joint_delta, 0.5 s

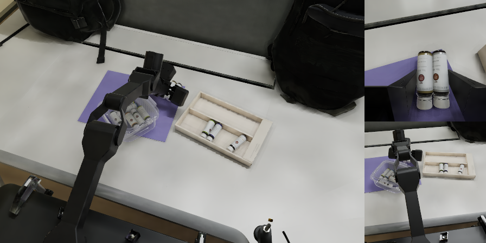R joints 3 164 133 -19 13 15, 666 -3 22, 64 -19 -75, -28 -96 0, 45. Camera -29 -277 851, 56 19 -81, 31 -95 0

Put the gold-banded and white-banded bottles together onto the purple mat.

R498492495497496495510
